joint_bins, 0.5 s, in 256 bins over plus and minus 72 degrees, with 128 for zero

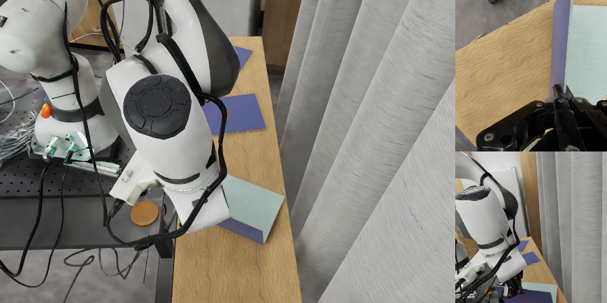R joints -11 -2 -38 -145 17 140 -36, 315 -306 175, 11 17 -98, 44 88 20, 2. Camera 340 -615 748, 2 62 -79, 100 -3 0

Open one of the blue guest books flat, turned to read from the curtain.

114 159 135 164 141 99 88 46
